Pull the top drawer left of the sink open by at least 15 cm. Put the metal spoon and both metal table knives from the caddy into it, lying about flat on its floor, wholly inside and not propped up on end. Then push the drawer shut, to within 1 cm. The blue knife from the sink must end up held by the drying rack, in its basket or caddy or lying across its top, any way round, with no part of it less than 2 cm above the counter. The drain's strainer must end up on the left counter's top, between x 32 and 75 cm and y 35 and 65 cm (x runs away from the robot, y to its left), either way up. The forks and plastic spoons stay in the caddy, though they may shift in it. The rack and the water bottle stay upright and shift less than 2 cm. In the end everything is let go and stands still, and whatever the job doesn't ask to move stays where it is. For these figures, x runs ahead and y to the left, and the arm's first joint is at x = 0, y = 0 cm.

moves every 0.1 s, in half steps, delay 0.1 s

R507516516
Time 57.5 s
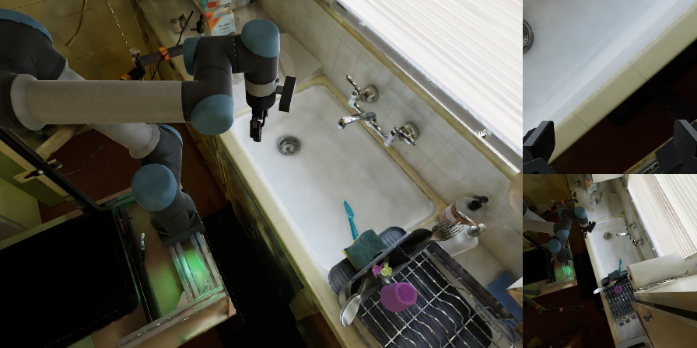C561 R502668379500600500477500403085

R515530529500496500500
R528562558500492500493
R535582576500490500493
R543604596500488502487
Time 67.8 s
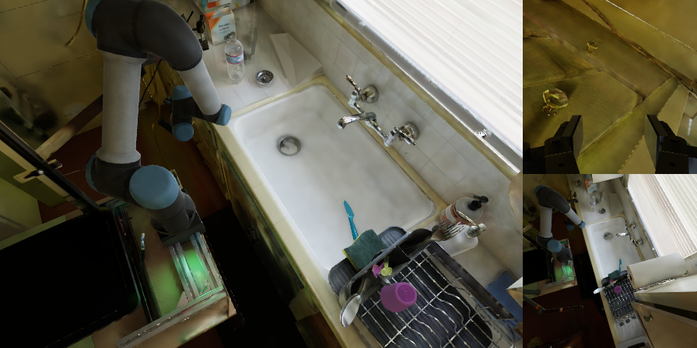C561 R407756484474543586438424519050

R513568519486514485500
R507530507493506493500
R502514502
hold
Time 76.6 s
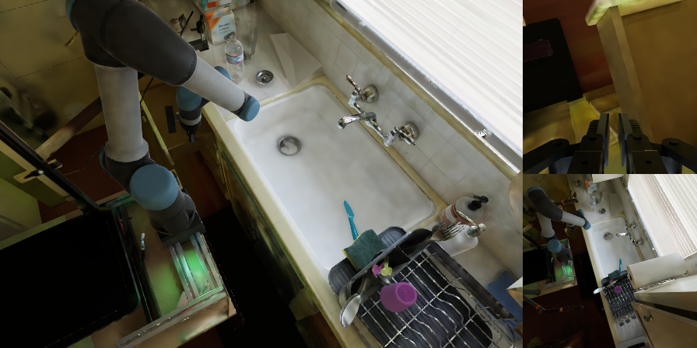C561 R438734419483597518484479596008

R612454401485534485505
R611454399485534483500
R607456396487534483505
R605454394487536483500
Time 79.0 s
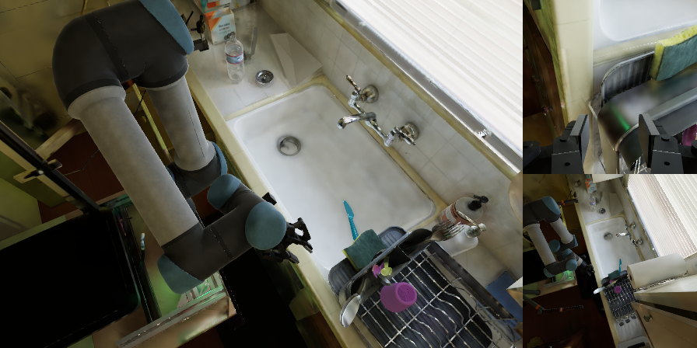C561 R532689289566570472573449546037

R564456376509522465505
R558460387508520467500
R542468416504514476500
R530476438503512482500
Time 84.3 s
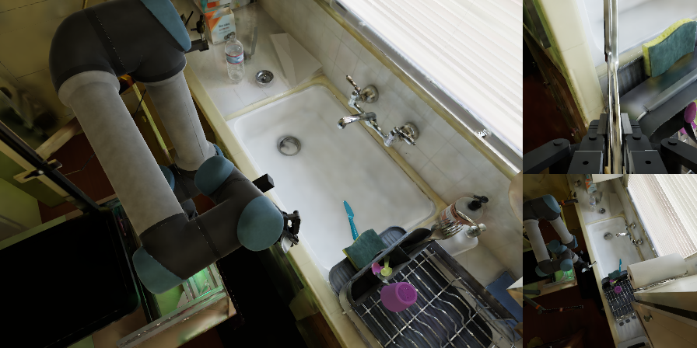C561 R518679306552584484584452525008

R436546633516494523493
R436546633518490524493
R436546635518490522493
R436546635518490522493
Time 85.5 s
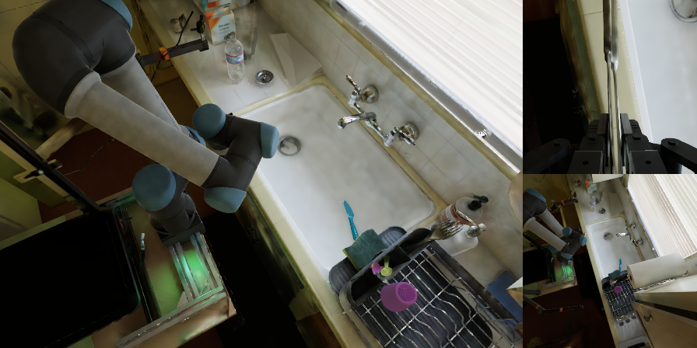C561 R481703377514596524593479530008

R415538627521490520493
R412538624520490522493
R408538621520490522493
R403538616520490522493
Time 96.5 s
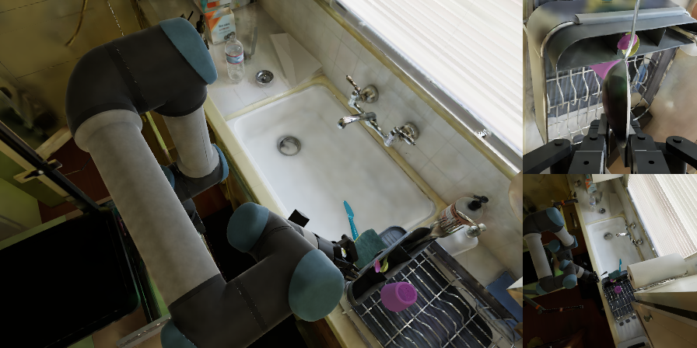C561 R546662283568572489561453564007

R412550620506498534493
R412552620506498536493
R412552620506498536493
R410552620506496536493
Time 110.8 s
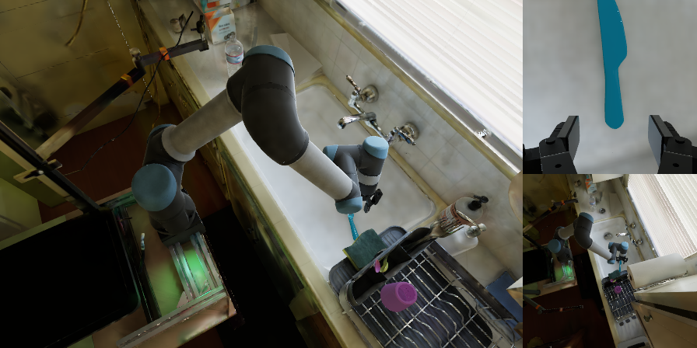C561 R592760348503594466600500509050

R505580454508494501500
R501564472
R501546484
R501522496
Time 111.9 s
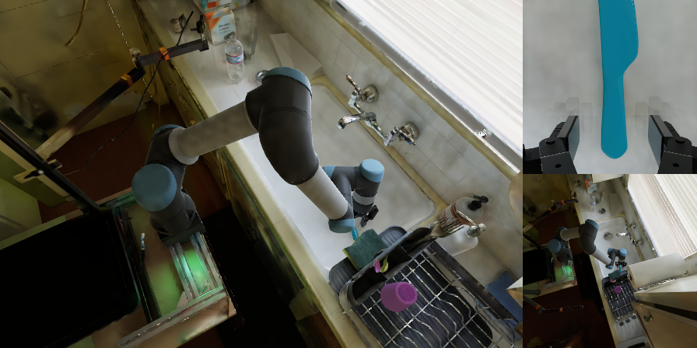C561 R593774342504595469599500511050

R500522498500498500460
R500510500500498500460
R502502498500500500460
R500502500500500500464
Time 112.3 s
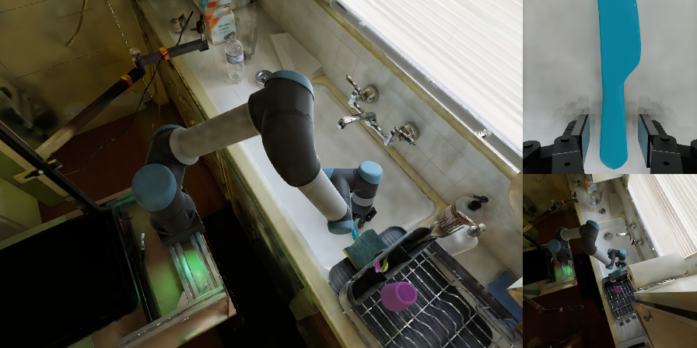C561 R593777342504595469599500512022

R500500500500500500478
R498500500500500500484
R498500500500500500484
R498500500500500500484
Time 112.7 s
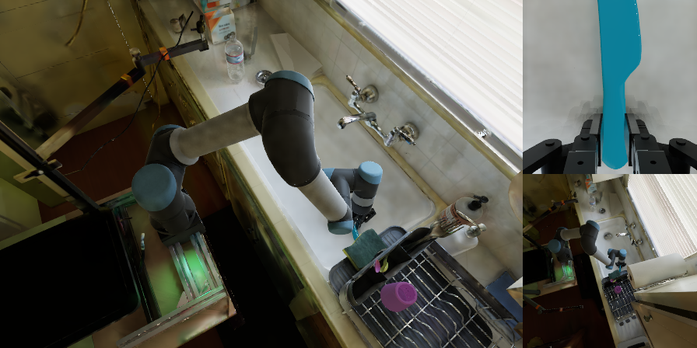C561 R593777342504595469599500512016

R498480500
R498458500
R485420503500506500490
R472396507502512500490
R452372507504524501490
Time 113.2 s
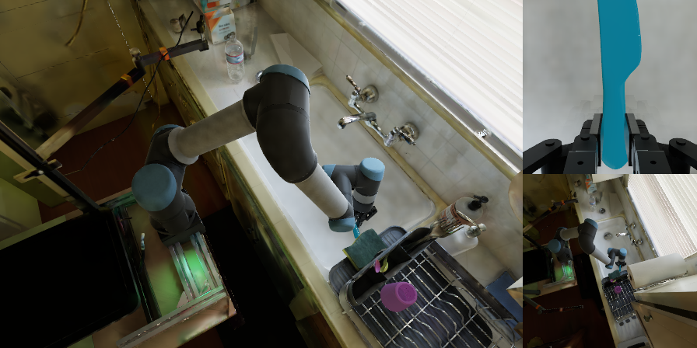C561 R591766343503595470600500509016

R442364505504530499490
R440358497503532496490
R445356490499530494490
R454354475497530493490
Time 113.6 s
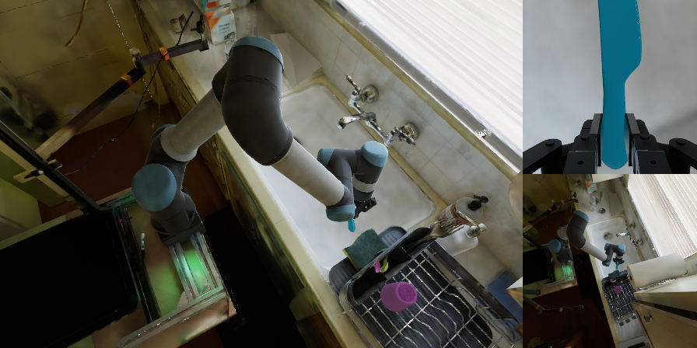C561 R580742343498596471600499491016

R457354468496530491490
R464356453494528491490
R470358445492528488490
R480362431490528486490
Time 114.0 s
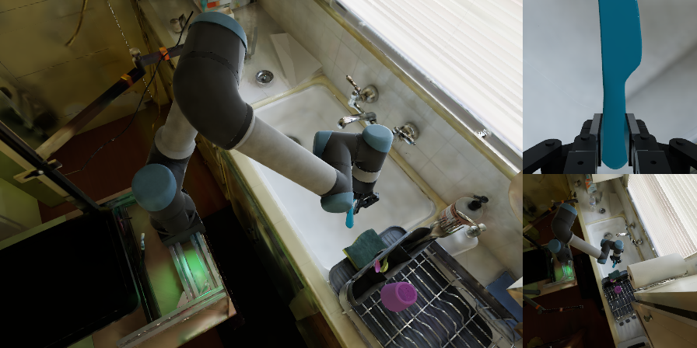C561 R574720337498595469597494475016

R486364424489528484490
R496372412487526483490
R504376405487526483490
R516390391485526481490
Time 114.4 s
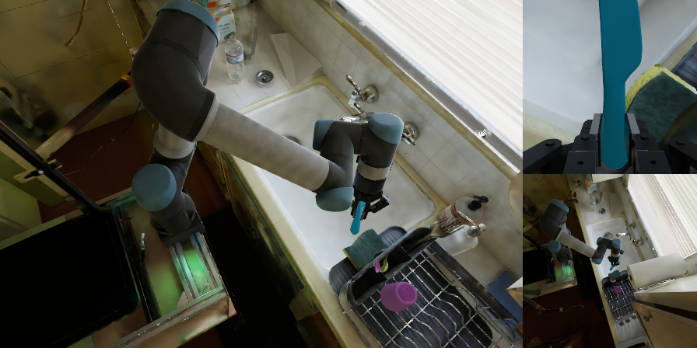C561 R572695321501592462589482459016

R524398384485528481490
R536418372485528481490
R545430370485528481490
R556460364485526483490
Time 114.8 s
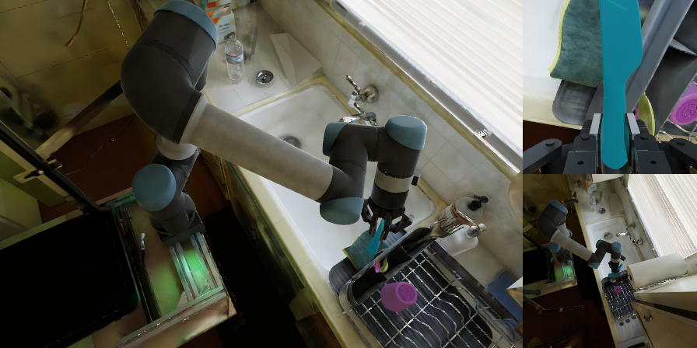C561 R578680299504589454578468447016

R562476365485526483490
R570506367486526485490
R573522371489526484490
R581550385490524486490
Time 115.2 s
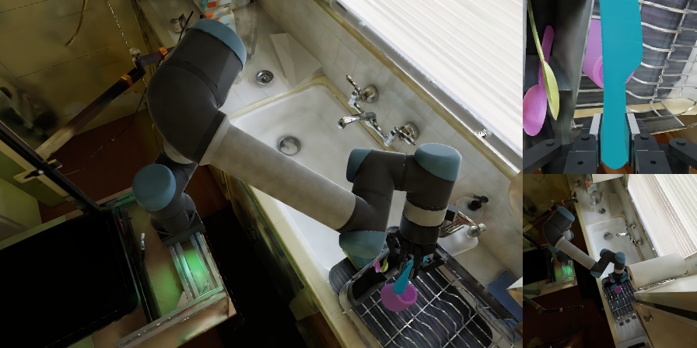C561 R590679276504584446565456438016

R583564395492522486490
R585584414494520489490
R585594426494518489490
R571594446496514491490
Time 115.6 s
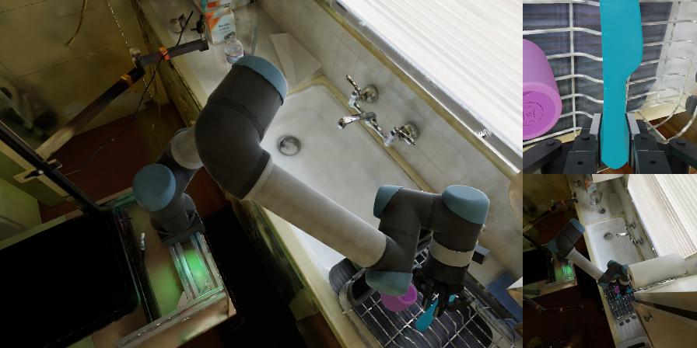C561 R605693259504581442553449432016

R555586457497510493490
R528562469501506496490
R513544472
R501518482500502500518
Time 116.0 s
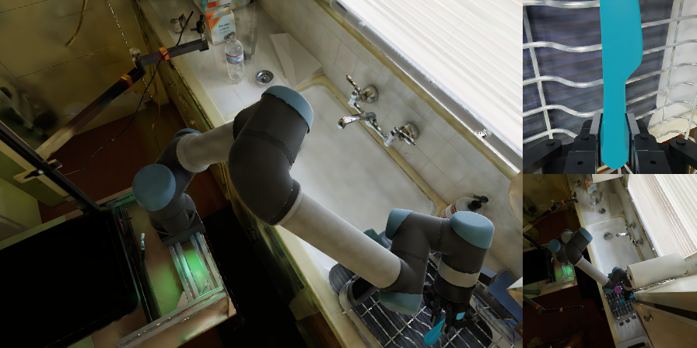C561 R612706253503581441549447430016

R500508490498500500518
R500500498498500500518
R500500500500500500512
hold
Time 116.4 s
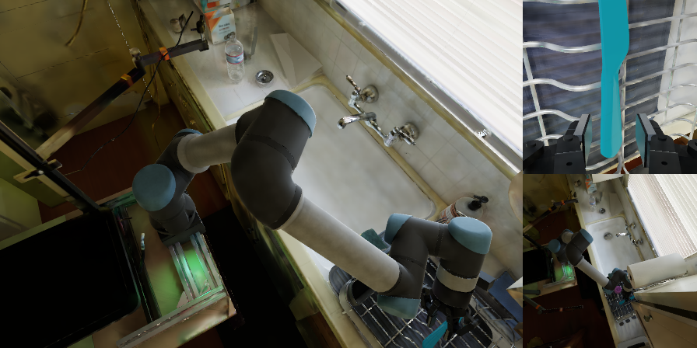C561 R612707252503581441548447430034

hold
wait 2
R491482502
R480462507
R451442501500500500518
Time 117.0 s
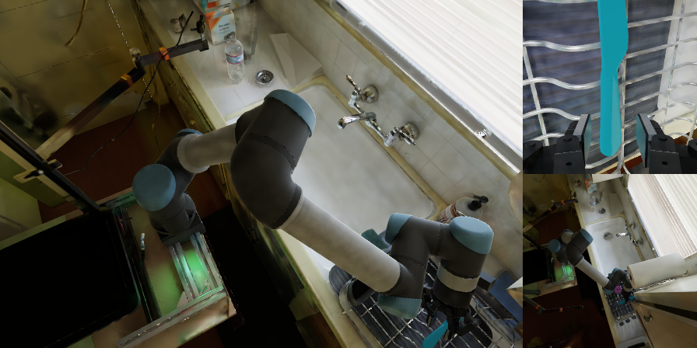C561 R611705252503581441549447430034

R430434493500500500518
R431442487500500500525
R449454488500500500514
R475476493500500498508
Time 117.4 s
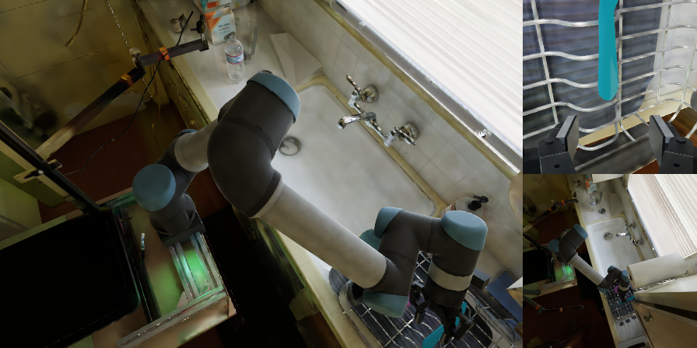C561 R601696251503581441549448430055

R488486498
R498492500
R498492500
R498492500
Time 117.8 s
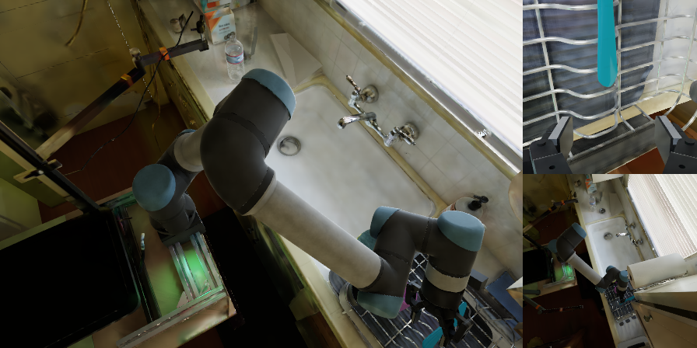C561 R599694250503581441548447430059

R500496500
hold
hold
hold
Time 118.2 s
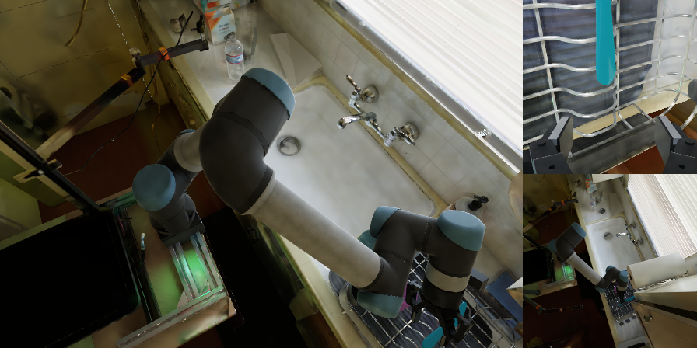C561 R599694250503581441548447430059

hold
hold
hold
hold
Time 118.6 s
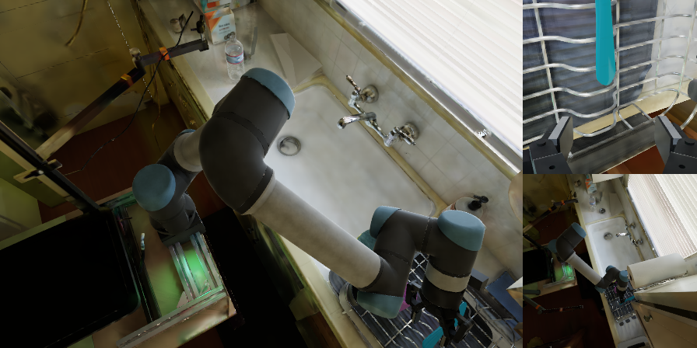C561 R599694250503581441548447430059

hold
hold
hold
hold
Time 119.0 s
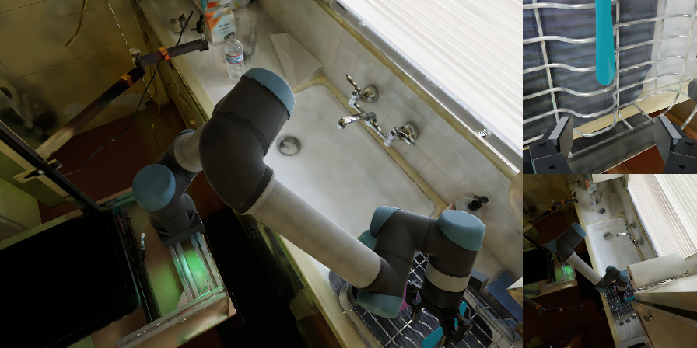C561 R599694250503581441548447430059

hold
hold
hold
hold
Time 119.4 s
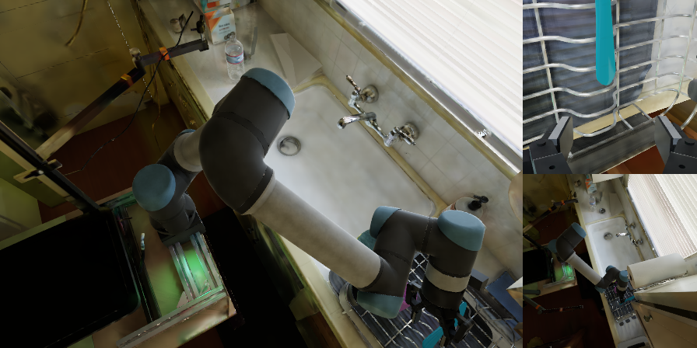C561 R599694250503581441548447430059

done
